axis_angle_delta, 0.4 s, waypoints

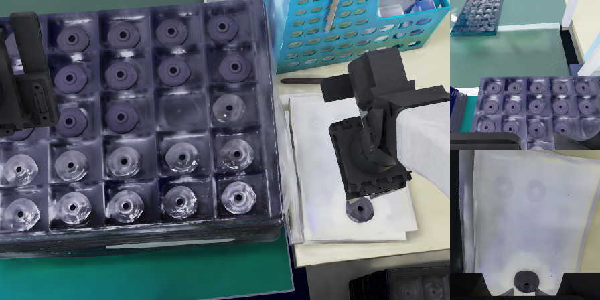R 238 -190 79, 8 1 -100, 9 -100 -1, 27. L 337 211 334, 77 1 -64, -1 -100 -3, 72. Camera 97 19 848, 29 -3 -96, -11 -99 0

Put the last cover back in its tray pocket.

right position: -1.3 -0.4 0.0; rotation: -0.28 0.93 -0.24 2.2; gripper: 2.6
left rotation: 0.09 0.95 -0.31 0.1
